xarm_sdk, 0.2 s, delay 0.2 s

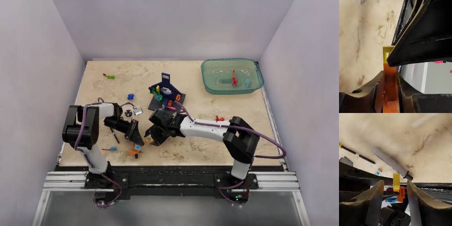R 186 107 81, 21 43 -88, -66 -60 -45, 40. L 170 143 74, -26 -90 -36, -39 -24 89, 18. Camera -155 12 954, 48 0 -87, 0 -100 0
right.set_servo_cartesian([185.9, 106.9, 81.2, -152.9, 9.4, -43.3])
right.set_gripper_position(392)
left.set_servo_cartesian([170.0, 143.4, 73.7, 111.8, -16.6, -22.4])
left.set_gripper_position(178)

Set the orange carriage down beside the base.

right.set_servo_cartesian([185.7, 107.7, 74.4, -152.5, 9.2, -43.2])
right.set_gripper_position(399)
left.set_servo_cartesian([170.1, 143.4, 73.6, 111.8, -16.7, -22.4])
left.set_gripper_position(0)
